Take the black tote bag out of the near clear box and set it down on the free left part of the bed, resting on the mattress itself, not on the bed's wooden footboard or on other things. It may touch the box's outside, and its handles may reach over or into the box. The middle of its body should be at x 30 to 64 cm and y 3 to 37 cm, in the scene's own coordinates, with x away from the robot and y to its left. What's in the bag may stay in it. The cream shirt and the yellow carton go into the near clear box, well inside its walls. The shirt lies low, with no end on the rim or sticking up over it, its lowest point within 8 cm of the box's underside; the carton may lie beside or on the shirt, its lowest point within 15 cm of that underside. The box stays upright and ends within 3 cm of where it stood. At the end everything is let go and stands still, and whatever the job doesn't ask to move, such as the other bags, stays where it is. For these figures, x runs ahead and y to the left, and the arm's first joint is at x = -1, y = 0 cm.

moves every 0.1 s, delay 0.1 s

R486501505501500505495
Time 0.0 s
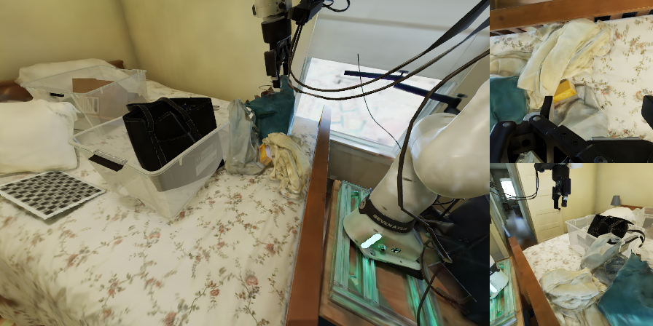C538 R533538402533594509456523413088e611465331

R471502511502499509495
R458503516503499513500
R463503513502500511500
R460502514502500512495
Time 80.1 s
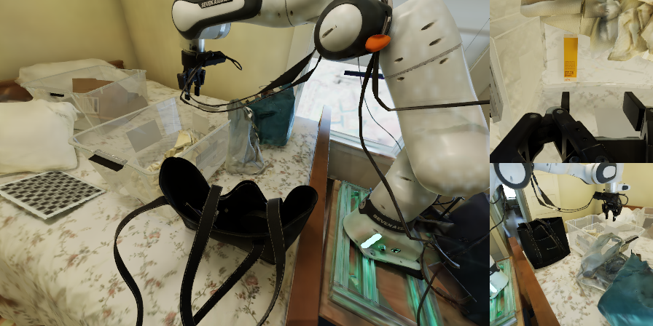C538 R449568442488599505456500410057e557501371

R499499503
R499499502
hold
hold
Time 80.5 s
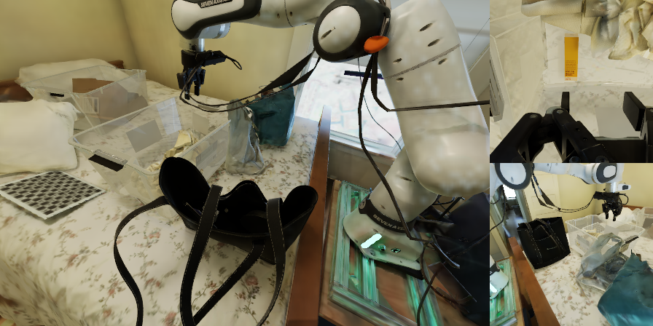C538 R449568443488599506456500410057e557502371

hold
hold
hold
hold
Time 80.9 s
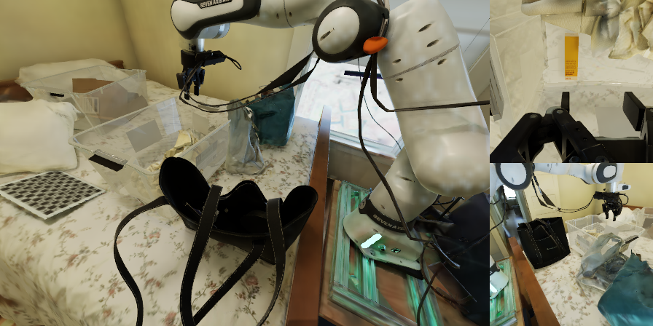C538 R449568443488599506456500410057e556502371

hold
hold
hold
hold
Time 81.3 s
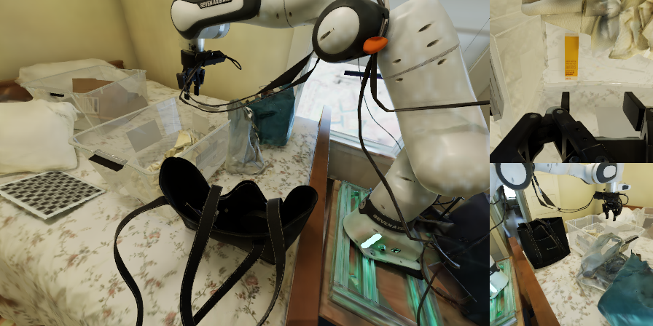C538 R449568443488599506456500410057e556502371

hold
hold
hold
hold
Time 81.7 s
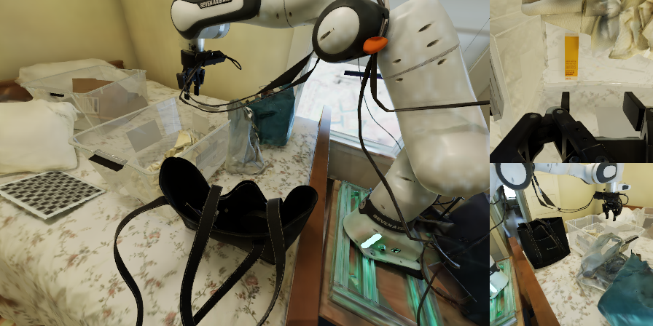C538 R449568443488599506456500410057e556502371

hold
hold
hold
hold
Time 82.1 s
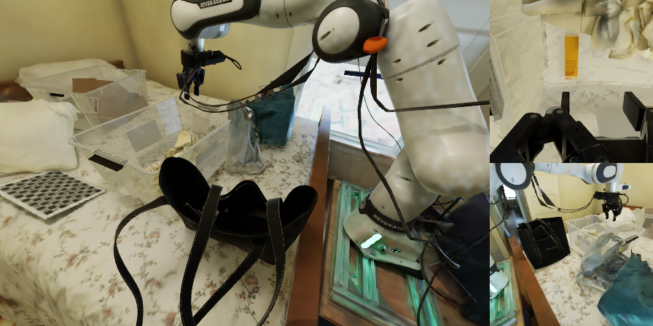C538 R449568443488599506456500410057e556502371

done
